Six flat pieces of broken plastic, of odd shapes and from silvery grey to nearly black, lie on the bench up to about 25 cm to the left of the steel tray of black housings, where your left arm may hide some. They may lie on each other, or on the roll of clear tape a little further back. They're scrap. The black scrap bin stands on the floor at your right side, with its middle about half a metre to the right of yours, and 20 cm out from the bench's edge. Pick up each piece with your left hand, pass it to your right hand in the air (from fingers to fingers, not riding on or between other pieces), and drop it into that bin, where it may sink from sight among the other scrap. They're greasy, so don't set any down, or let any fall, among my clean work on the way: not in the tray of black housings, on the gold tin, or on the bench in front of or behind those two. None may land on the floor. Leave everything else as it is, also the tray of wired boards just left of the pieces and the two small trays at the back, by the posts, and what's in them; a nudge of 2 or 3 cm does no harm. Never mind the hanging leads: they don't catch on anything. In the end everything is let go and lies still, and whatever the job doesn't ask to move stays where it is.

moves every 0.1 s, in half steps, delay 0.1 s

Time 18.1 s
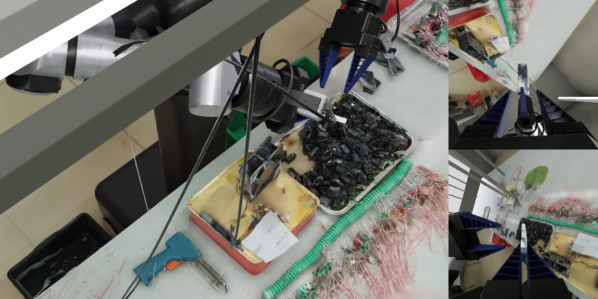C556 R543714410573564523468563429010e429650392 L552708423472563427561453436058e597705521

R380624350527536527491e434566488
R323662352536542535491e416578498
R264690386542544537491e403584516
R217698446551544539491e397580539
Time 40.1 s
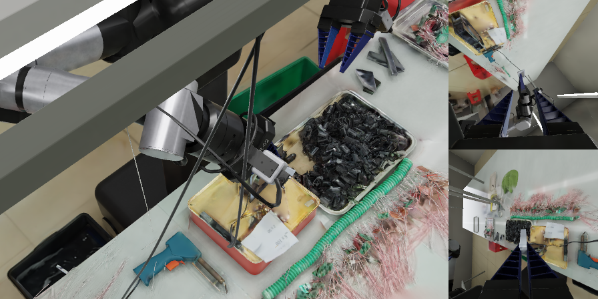C556 R520721383566574515445560442012e415662392 L548692421472563427561453436048e599693513

R244654445541536532490e407544561
R240642504547536524490e413548572
R258620555546534515490e420542582
R284596593547530509490e434532586
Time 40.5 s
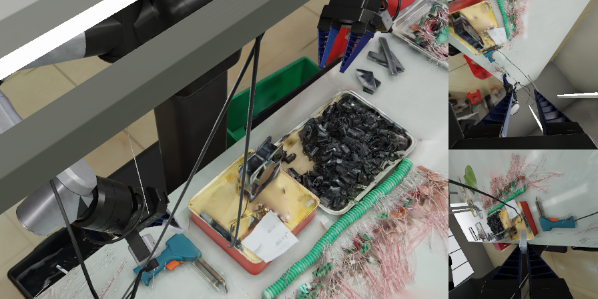C556 R468751376555580523423559477012e397671405 L548692421472563427561453436048e599693513

R323570615542528502490e449526582
R365548613535526498490e461520574
R409528594526518496490e475514557
R450514557516510497490e487508533
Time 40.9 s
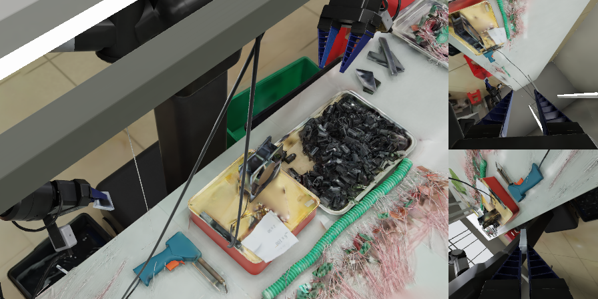C556 R434764398560573534421561508012e387676421 L548692421472563427561453436048e599693513

R483506522506504500490e495502512
R497502503
hold
hold
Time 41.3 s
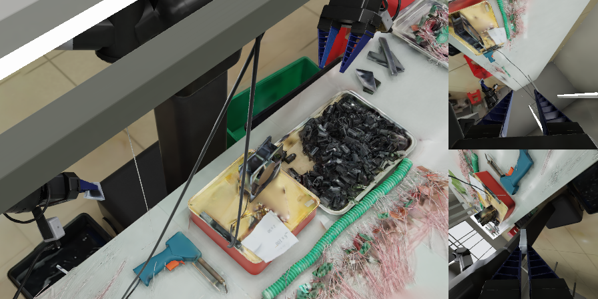C556 R430766403561571535422561513012e385677425 L548692421472563427561453436048e599693513

hold
R492510494496502501490e497504505
R466540477485506506490e494518514
R431580458472512512490e488536524
R399616449464514521490e487556533
R370648457462514528490e490576536
